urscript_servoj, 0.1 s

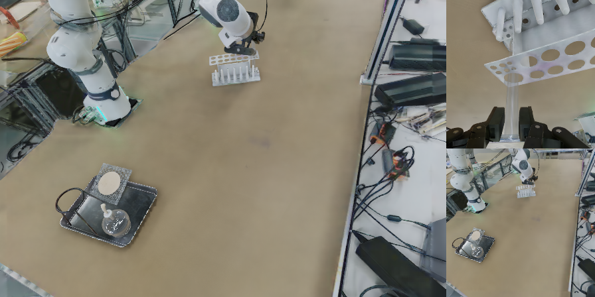R joints 18 20 14 -118 69 140 63, 492 454 157, -5 75 -66, -100 -6 1, 19. Camera 883 -588 737, -34 56 -75, 91 41 -11
servoj([0.3218, 0.3557, 0.2486, -2.0674, 1.2108, 2.4493, 1.1009])
rq_move(181)

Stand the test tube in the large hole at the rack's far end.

servoj([0.3269, 0.3536, 0.2513, -2.0738, 1.2156, 2.4686, 1.0888])
rq_move(255)
